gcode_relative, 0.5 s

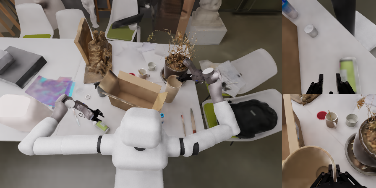R 525 -272 310, 43 57 -70, 77 -64 -5, 6. L 239 298 159, -17 -66 -74, -80 53 -29, 28. Camera -140 2 1215, 49 0 -87, 3 -100 1

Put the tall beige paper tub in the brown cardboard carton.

T1 G91 G1 X-0.2 Y0.2 Z-0.7 A0.0 B0.2 C0.1 S0.0
T2 G91 G1 X-0.2 Y55.1 Z-24.3 A8.7 B-2.8 C-5.5 S28.4
